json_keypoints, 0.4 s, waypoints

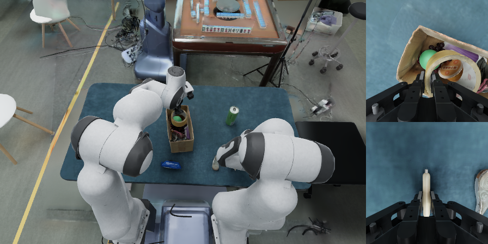R 301 -294 27, 0 0 -100, -4 100 0, 12. L 516 59 194, 6 4 -100, -83 -55 -7, 10. Camera -114 -19 1136, 51 3 -86, 6 -100 0
{"right": {"points": [300.7, -294.7, 147.1, 301.4, -310.3, 27.1, 300.2, -278.2, 27.2]}, "left": {"points": [508.5, 54.2, 313.3, 503.4, 50.5, 192.5, 528.4, 67.2, 194.7]}}

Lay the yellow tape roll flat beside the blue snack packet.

{"right": {"points": [300.7, -294.7, 146.9, 301.3, -304.3, 26.8, 300.5, -284.3, 26.9]}, "left": {"points": [523.7, 57.2, 365.4, 516.7, 52.1, 245.3, 533.5, 63.0, 245.5]}}
